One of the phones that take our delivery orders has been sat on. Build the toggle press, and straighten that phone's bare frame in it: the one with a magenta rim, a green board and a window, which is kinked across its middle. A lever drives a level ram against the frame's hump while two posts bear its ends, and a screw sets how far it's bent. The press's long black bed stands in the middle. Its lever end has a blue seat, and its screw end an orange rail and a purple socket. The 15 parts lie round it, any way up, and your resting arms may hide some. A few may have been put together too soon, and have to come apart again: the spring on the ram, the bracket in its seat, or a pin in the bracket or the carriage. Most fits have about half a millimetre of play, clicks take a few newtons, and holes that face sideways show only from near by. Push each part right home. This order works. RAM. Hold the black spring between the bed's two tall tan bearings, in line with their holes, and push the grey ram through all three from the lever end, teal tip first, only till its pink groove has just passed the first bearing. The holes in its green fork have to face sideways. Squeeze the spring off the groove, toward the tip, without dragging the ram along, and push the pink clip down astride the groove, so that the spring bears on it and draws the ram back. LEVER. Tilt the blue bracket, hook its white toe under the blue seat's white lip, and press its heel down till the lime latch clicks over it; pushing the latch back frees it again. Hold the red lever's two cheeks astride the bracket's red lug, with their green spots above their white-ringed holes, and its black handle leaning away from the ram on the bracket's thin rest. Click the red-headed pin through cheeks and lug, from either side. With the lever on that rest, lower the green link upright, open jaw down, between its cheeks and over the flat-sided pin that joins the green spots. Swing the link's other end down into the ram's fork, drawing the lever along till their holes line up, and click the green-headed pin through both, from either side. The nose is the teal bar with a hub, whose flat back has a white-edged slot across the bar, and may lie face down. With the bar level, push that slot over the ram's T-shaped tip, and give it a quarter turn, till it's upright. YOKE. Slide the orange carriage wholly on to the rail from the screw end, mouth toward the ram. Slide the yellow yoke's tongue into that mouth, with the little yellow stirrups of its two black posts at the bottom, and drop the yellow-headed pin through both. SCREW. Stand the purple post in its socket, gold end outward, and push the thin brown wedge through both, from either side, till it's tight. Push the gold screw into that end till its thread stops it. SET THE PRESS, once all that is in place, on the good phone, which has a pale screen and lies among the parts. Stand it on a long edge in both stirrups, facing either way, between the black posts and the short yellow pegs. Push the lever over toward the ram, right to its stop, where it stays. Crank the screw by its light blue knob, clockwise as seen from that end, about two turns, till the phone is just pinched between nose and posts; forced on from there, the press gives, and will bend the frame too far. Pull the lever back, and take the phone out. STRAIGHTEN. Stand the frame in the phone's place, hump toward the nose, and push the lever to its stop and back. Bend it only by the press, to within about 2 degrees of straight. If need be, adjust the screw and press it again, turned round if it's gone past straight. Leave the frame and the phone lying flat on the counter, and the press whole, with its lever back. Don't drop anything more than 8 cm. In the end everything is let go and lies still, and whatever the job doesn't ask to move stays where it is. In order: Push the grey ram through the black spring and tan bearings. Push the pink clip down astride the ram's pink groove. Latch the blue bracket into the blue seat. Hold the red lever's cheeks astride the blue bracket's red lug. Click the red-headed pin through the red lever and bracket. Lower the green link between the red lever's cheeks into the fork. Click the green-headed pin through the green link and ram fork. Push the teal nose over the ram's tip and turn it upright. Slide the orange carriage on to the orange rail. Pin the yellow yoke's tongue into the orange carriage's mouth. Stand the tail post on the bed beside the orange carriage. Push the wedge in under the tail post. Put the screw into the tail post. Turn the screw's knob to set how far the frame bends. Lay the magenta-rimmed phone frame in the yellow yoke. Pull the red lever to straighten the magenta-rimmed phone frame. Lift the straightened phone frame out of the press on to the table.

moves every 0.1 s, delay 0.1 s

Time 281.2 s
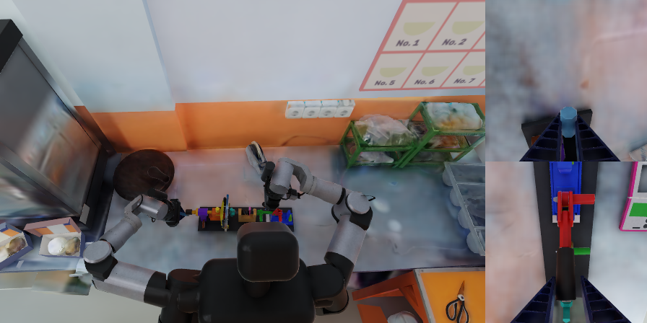C559 R524786369494600502501502400030e591724342 L428818371522594525500474597015e387727297

L500496509
L500496508
L500496508
L500496507
L500495507
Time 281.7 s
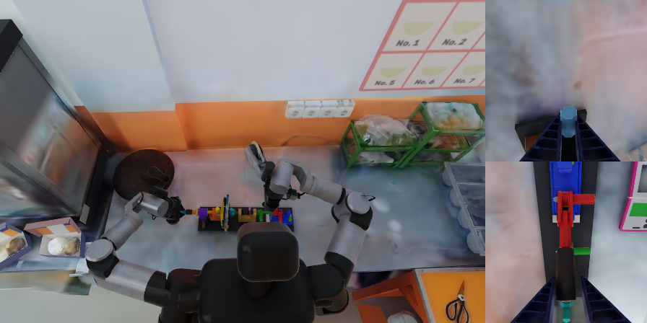C559 R524786369494600502501502400030e591724342 L428817374522594525500474597015e388728299

L500494507
L500494508
L500494508
L500494507
L500495505
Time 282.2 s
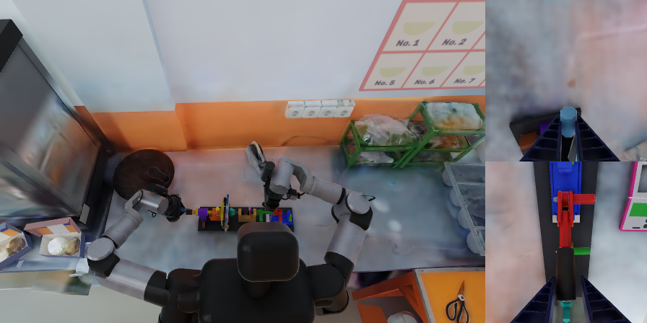C559 R524786369494600502501502400030e591724342 L428816376522594525500474597015e388729300

L500495505
L500494505
L500493505
L500493505
L500493505
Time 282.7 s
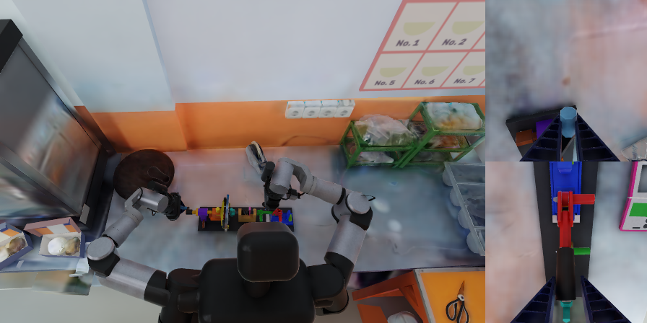C559 R524786369494600502501502400030e591724342 L428814377522594526500474596015e389728301

L500492504
L500492504
L500492503
L500493502
L500493502
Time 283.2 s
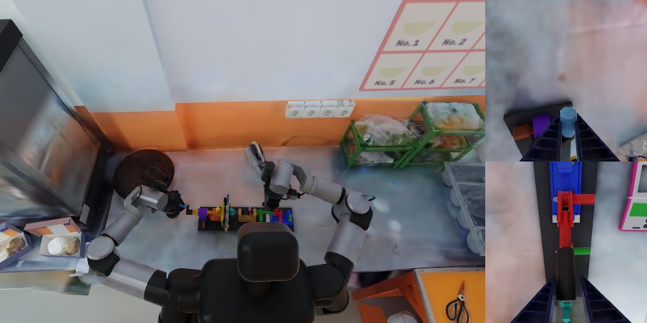C559 R524786369494600502501502400030e591724342 L428811379522594526500474596015e389728301

L500495502
L500495501
L500493501
L500492500
L500493500
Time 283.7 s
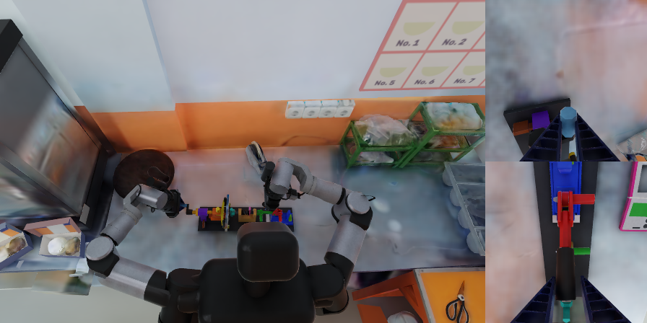C559 R524786369494600502501502400030e591724342 L428809379522594526500473596015e389727301

L500493500
L500495500
L500495499
L500494498
L500494498
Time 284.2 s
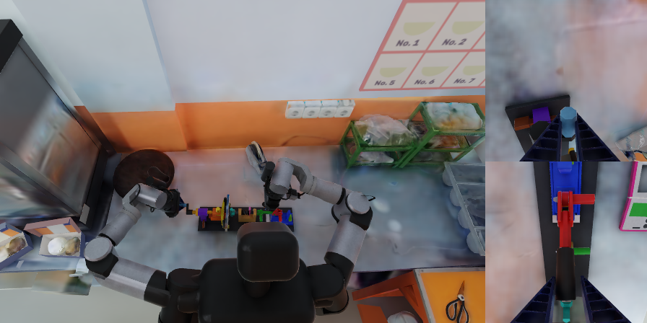C559 R524786369494600502501502400030e591724342 L428806378522594526500473596015e388725300

L500494498e499501498
L500494497
L500495497
L500496497
L500496496
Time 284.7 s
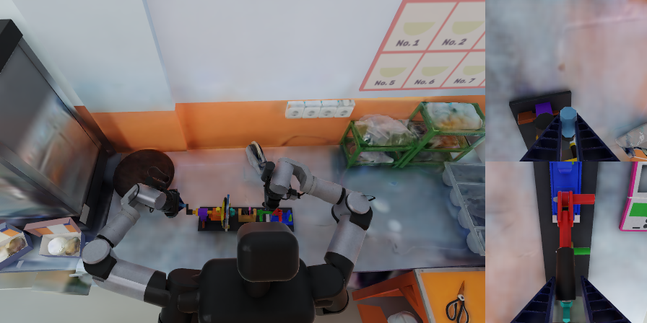C559 R524786369494600502501502400030e591724342 L429804377522594526500473596015e388724299

L500496496
L500496496
L500498498
L500499497
L500498496
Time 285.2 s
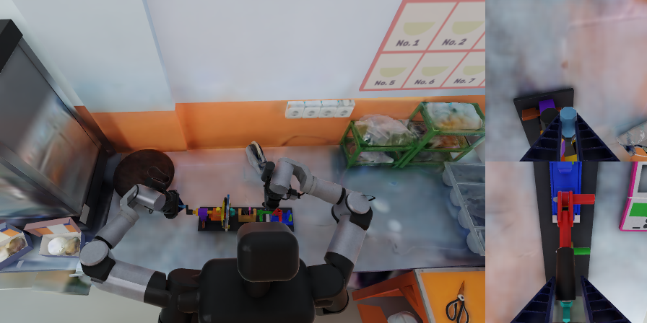C559 R524786369494600502501502400030e591724342 L429802375522594526500473596015e387722297

L500498495
L500498495
L500498494
L500499494
L500500495
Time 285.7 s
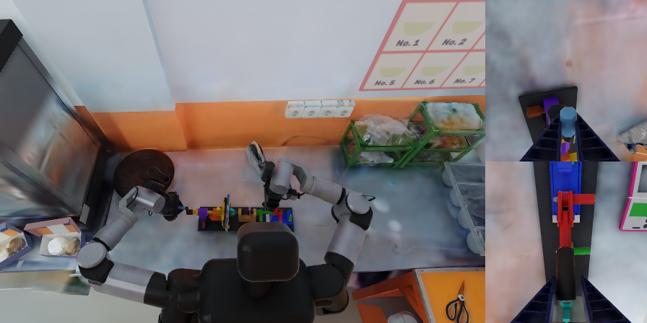C559 R524786369494600502501502400030e591724342 L429802372522594526500473596015e387720295

L500500495
L500500494
L500501494
L500501494
L500502494
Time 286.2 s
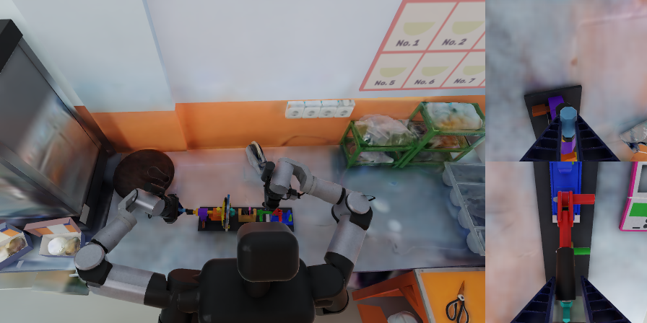C559 R524786369494600502501502400030e591724342 L429802369522594526500473596015e386718293

L500502495
L500503495
L500503495
L499502497
L499502497
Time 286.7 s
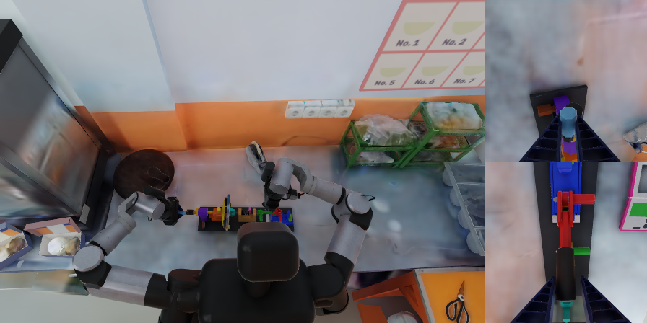C559 R524786369494600502501502400030e591724342 L429803367522594526500473596015e386717291

L499503497
L499504496
L499504497
L499504496
L499504498
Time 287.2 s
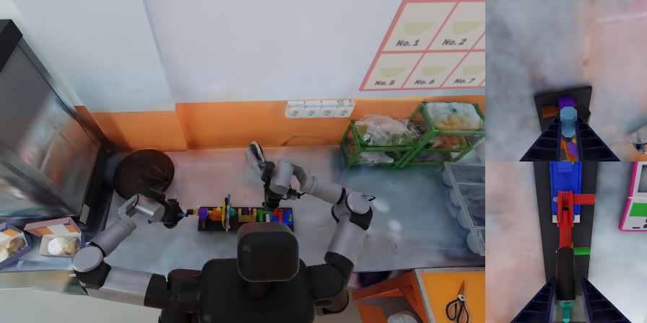C559 R524786369494600502501502400030e591724342 L429804365522594526500474596015e386717290

L499505498
L499505498
L499505499
L499504499
L500505499
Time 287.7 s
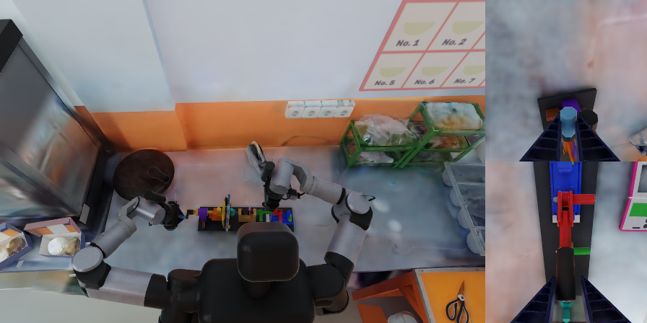C559 R524786369494600502501502400030e591724342 L429807363522594526500474596015e386717290

L500505500
L500506500
L499506501
L499505501
L499503501
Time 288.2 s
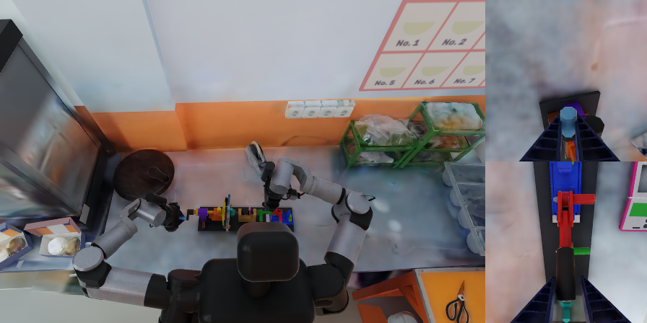C559 R524786369494600502501502400030e591724342 L430809363522594526500474596015e385718290

hold
hold
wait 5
L499502501
L499504502
L499505502
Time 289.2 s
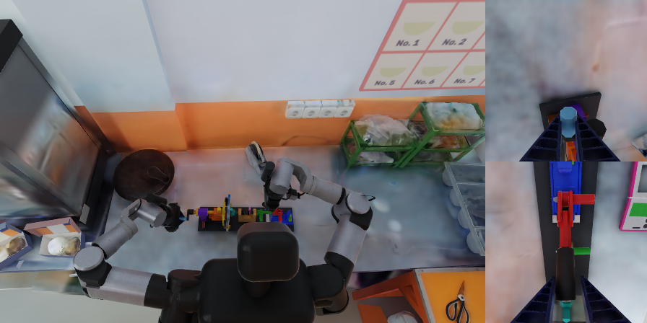C559 R524786369494600502501502400030e591724342 L430810363522594526500474596015e385719290

L500505502
L500505502
L500505503
L500504503
L500504504
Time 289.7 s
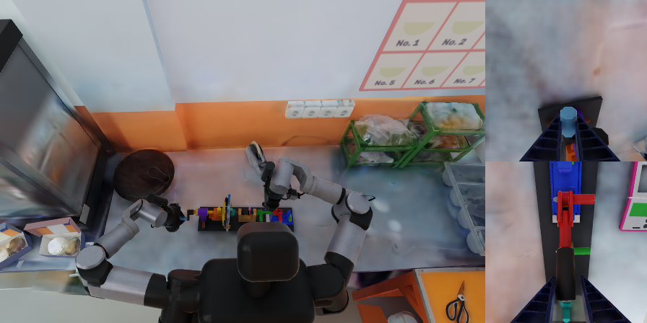C559 R524786369494600502501502400030e591724342 L430813364522594526500474596015e386721292

L500504504
L500503504
L500501503
L500501503
L500502504
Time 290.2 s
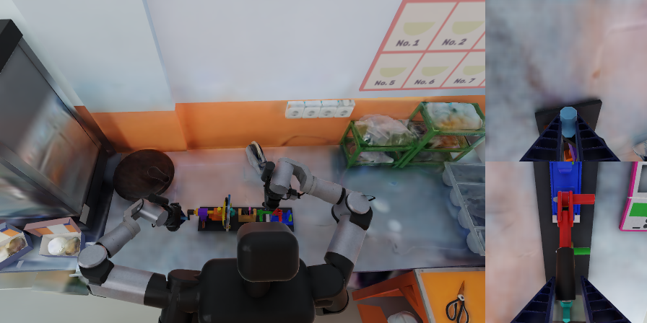C559 R524786369494600502501502400030e591724342 L430815365522594526500474596015e386723293

L500502505
L500502506
L500502506
L500501504
L500500504
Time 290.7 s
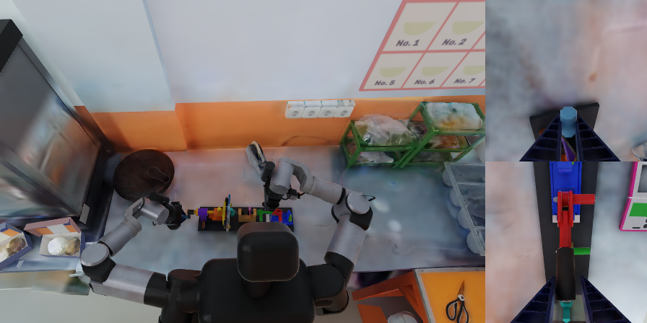C559 R524786369494600502501502400030e591724342 L430817367522594526500474596015e386726294

L500500505
L500500506
L500500506
L500500506
L500500506
